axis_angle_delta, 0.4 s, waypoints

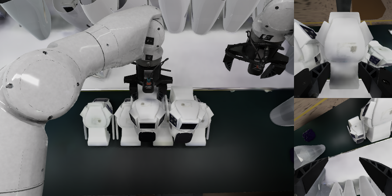R 450 -303 284, -10 -12 -99, 33 93 -14, 90. L 389 -4 174, -44 1 -90, 0 100 1, 65. Camera 156 -1 851, 34 0 -94, 0 -100 0

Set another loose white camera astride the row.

right position: 0.0 0.0 0.0; rotation: -0.13 -0.16 -0.98 0.3; gripper: 8.9
left position: 0.1 0.0 -0.1; rotation: -0.05 -0.46 0.89 0.2; gripper: 8.9
